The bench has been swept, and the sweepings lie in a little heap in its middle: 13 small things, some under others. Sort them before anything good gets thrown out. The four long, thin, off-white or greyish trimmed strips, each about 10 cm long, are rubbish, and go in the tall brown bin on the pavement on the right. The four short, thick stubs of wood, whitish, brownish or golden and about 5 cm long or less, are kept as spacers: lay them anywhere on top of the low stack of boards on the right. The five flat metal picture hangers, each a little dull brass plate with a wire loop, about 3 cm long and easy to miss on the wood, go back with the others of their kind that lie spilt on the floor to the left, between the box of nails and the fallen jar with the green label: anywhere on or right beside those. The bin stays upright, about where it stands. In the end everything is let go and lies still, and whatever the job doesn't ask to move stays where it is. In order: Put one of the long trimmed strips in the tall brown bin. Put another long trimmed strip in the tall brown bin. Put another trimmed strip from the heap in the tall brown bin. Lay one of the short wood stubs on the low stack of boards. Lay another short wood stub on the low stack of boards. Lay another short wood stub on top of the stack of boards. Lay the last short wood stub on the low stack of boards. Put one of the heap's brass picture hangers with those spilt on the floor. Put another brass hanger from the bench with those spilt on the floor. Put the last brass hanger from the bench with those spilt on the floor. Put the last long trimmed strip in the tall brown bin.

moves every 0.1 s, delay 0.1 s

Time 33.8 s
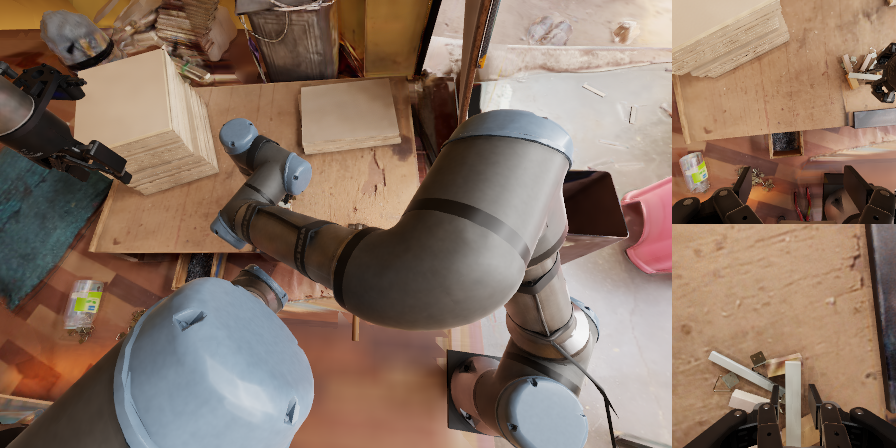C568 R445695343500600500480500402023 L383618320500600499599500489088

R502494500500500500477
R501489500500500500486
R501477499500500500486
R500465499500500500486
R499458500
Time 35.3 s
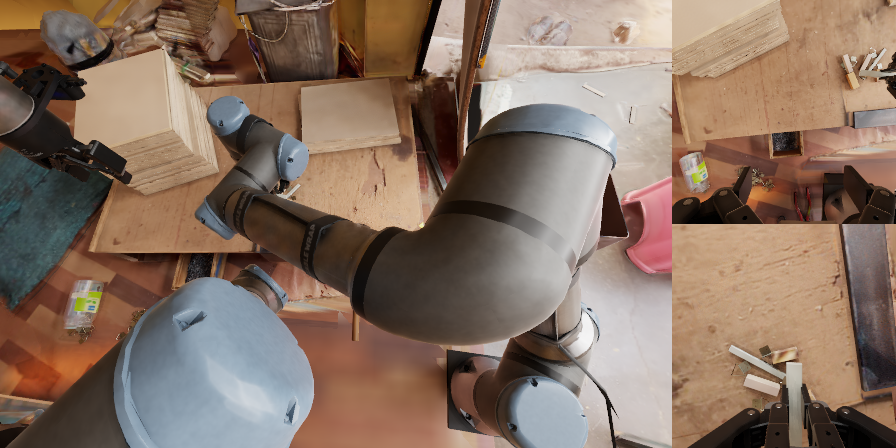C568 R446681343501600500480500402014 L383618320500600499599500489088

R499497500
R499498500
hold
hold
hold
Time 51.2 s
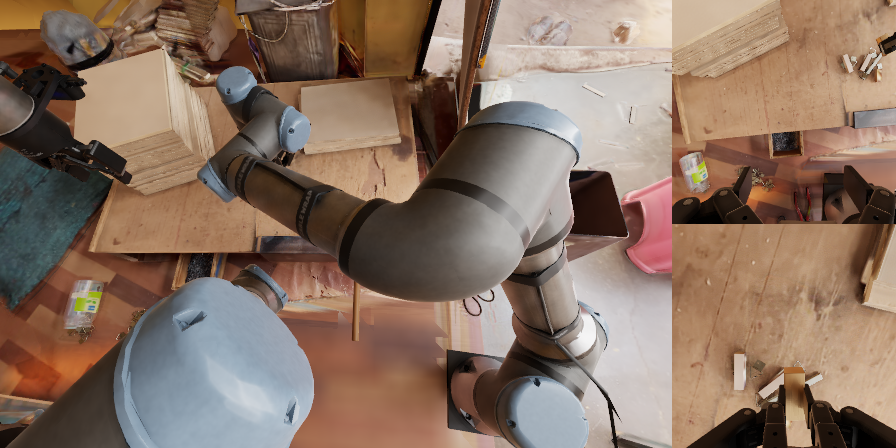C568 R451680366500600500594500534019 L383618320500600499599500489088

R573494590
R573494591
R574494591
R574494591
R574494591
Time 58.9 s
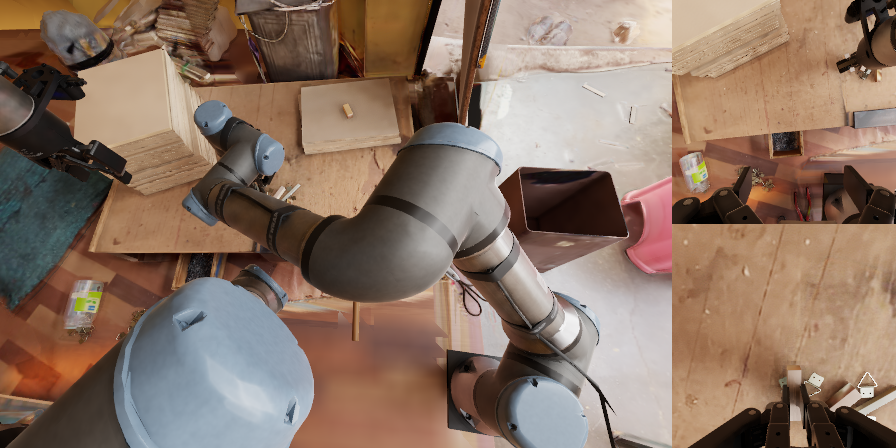C568 R430692355501600500596500530013 L383618320500600499599500489088

R500461500
R500467500
R499477500
R499485500
R499490501
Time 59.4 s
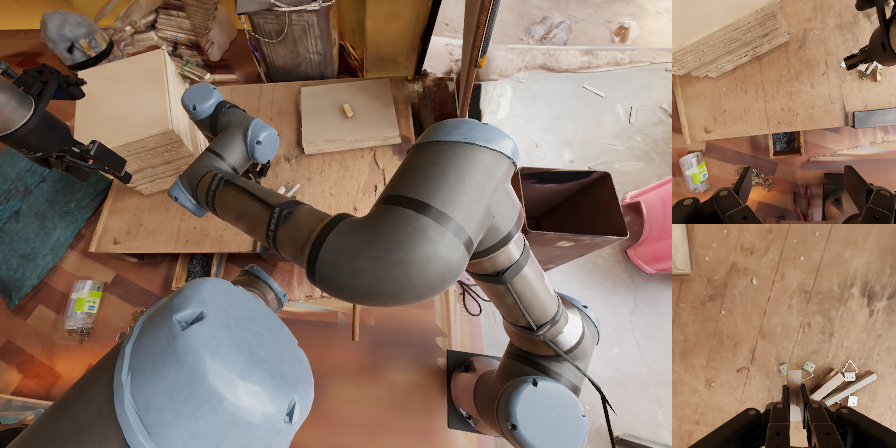C568 R430682355501600500596499529013 L383618320500600499599500489088

R499493500
R500495500
R500496500
R500498500
hold
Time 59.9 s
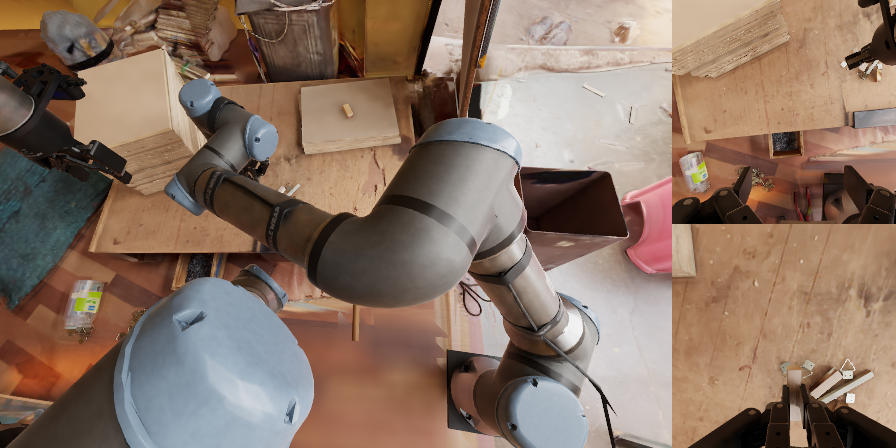C568 R430680355500600500596500529013 L383618320500600499599500489088

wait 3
R510501507
R519500513
R538499527
R555498539
R571497551
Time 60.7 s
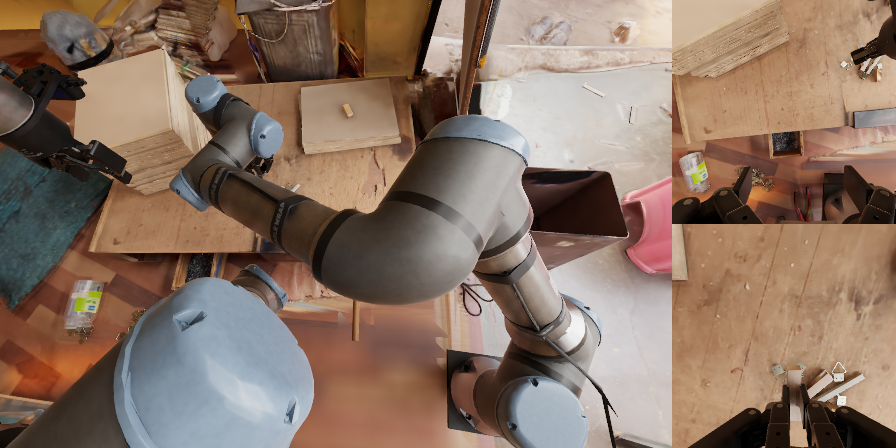C568 R436680359500600500596500530013 L383618320500600499599500489088

R583497559
R591496564
R596496566
R598496568
R599496568
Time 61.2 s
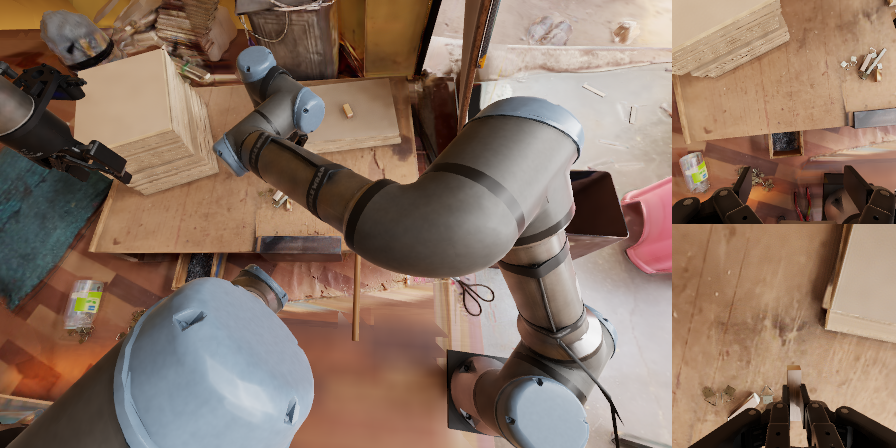C568 R461679378500600500596500530013 L383618320500600499599500489088

R600496569
R599495569
R599498568
R598499568
R585510559
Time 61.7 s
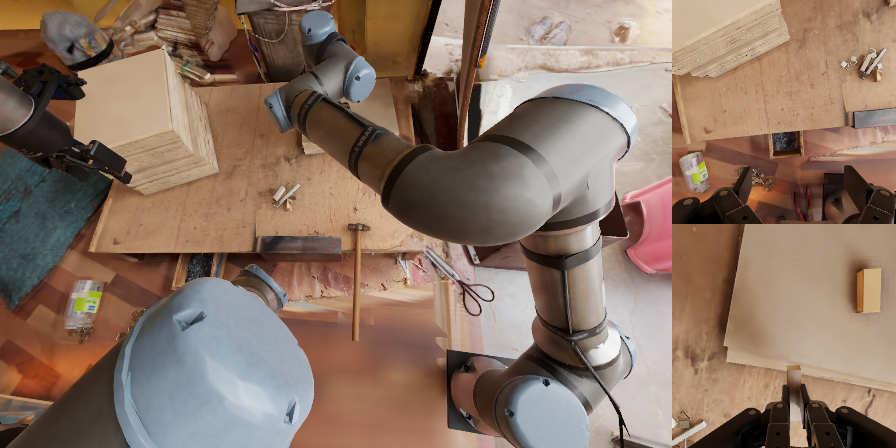C568 R490678398500600500596500530013 L383618320500600499599500489088

R572521550
R551529534
R533533522
R518530512
R509526506
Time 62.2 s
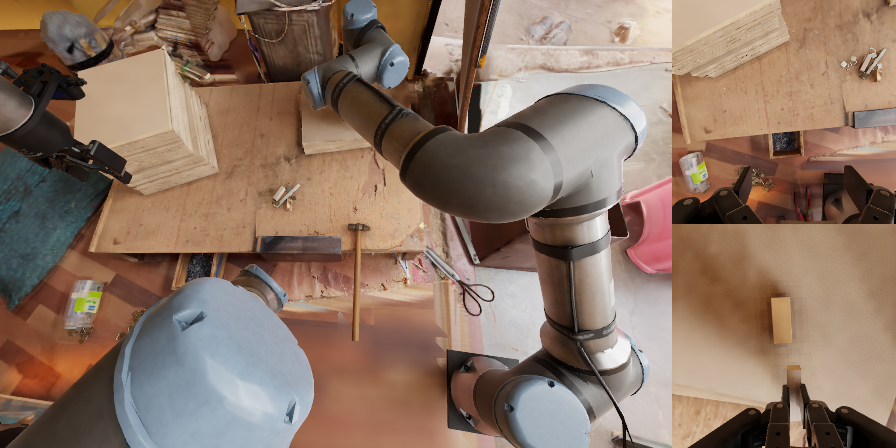C568 R508684411500600500596500530013 L383618320500600499599500489088

R504519503500500500514
R502514502500500500513
R501509501500500500513
R501506501500500500513
R501504500499500500512
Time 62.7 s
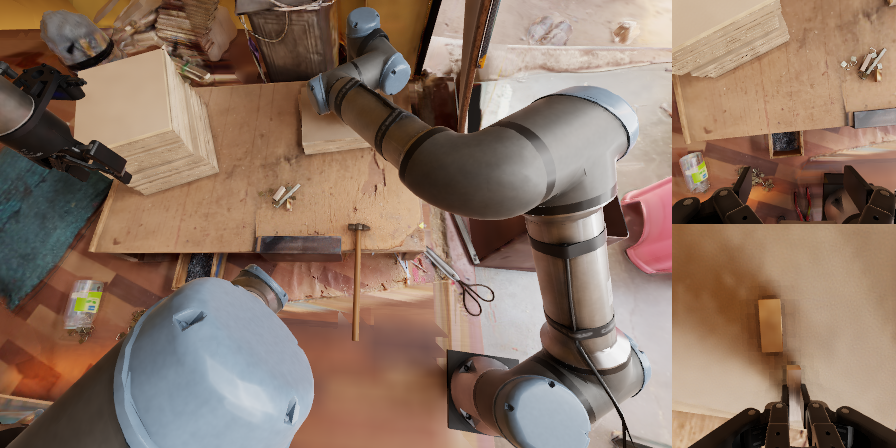C568 R508688411500600501595500530026 L383618320500600499599500489088

R501504500
R501503500
hold
hold
hold
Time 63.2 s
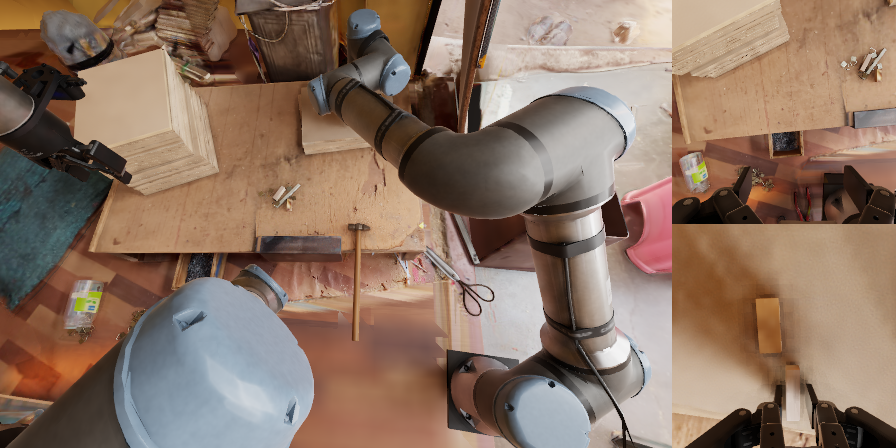C568 R509689411500600500595500530026 L383618320500600499599500489088

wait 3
R500489500
R500478500
R493461492501502500500
R486446484501504500500
R469456463501506500500
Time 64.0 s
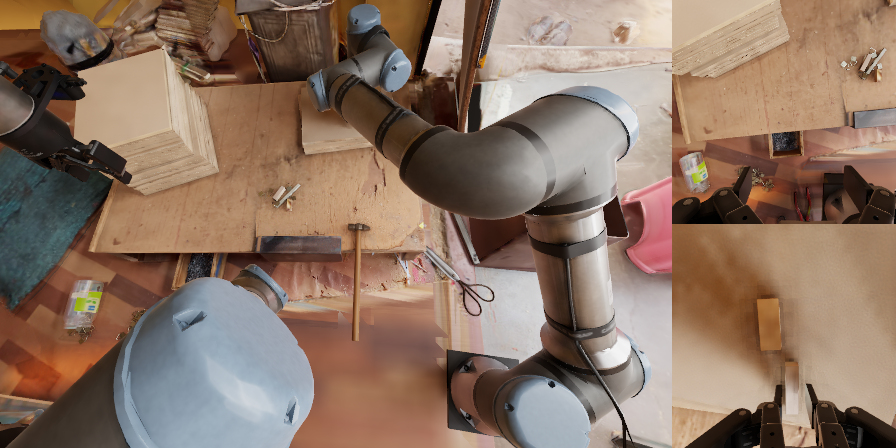C568 R509685411500600499596500529026 L383618320500600499599500489088

R455471444501508500500
R444489428500509500500
R436502419500510500500
R433509415500510500500
R431513412500510500500
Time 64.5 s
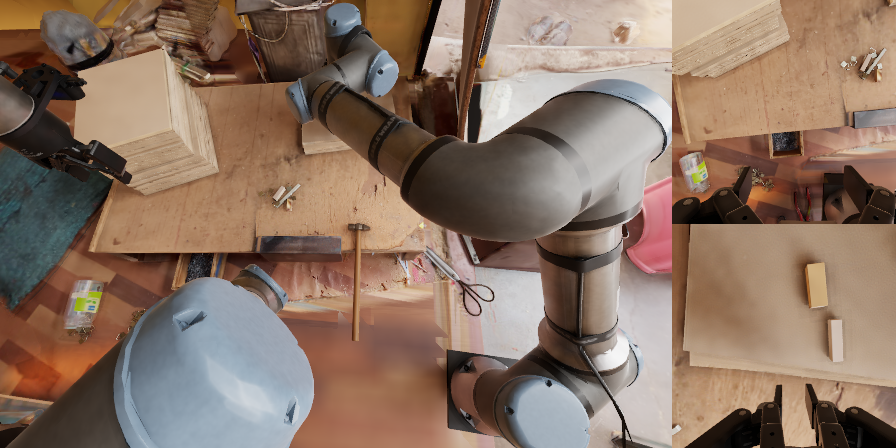C568 R495677395500600500598500521026 L383618320500600499599500489088

R430514411501510500500
R430515411501510500500
R430515411501510500500
R430515411500510500500
R434514415500509500500
